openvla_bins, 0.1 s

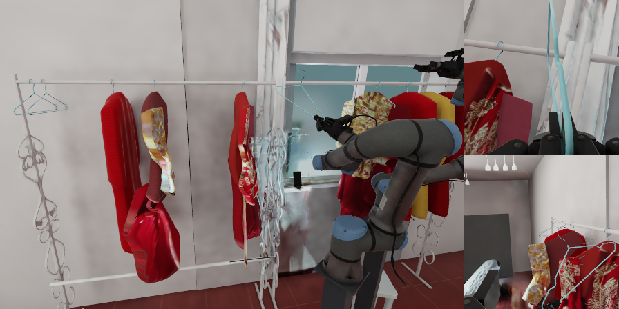R 918 -433 1054, -99 -14 -3, 1 -25 97, 87. L 447 -194 1152, -50 -60 63, 87 -36 34, 5. Camera 1781, 0 -96 -28

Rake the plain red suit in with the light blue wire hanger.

128 128 128 128 128 128 255 108 121 123 130 119 130 0
